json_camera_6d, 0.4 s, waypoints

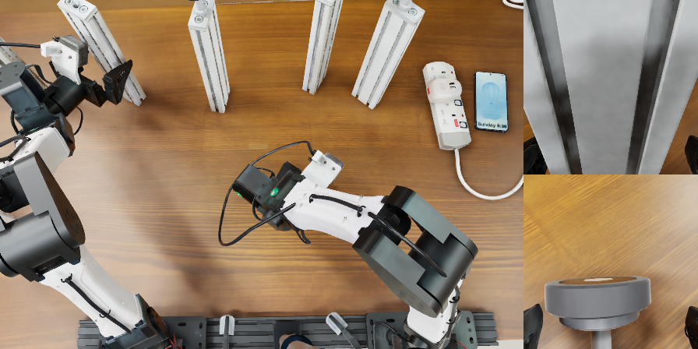R 112 26 917, 40 -22 89, 79 57 -22, 88. L -298 -232 855, 52 -74 43, 85 49 -19, 93. Camera 911, -2 -31 -95
{"right": {"position": [0.112, 0.026, 0.917], "rotation": [0.455, -0.792, -0.406, 0.794, 0.568, -0.219], "gripper": 0.088}, "left": {"position": [-0.298, -0.232, 0.855], "rotation": [0.070, -0.461, -0.885, 0.854, 0.486, -0.186], "gripper": 0.093}}

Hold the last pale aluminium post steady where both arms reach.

{"right": {"position": [0.113, 0.011, 0.928], "rotation": [0.550, -0.835, 0.015, 0.821, 0.538, -0.189], "gripper": 0.088}, "left": {"position": [-0.301, -0.244, 0.857], "rotation": [0.058, -0.472, -0.880, 0.878, 0.443, -0.180], "gripper": 0.094}}
